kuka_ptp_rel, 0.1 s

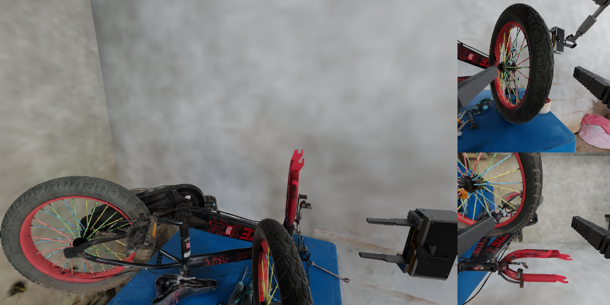R joints 7 54 -68 -42 55 -96 -33, 566 -344 413, 15 99 0, -1 1 100, 92. L joints -38 -110 130 -79 39 -56 14, 274 -50 201, 73 -60 34, -63 -77 0, 92. Torso joints 655. Base. Head 0 17. Camera 124 -2 766, 96 0 -29, 0 -100 0

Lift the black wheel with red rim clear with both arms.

SET_base({forward 4.0, left -2.9, turn_left 0.14})
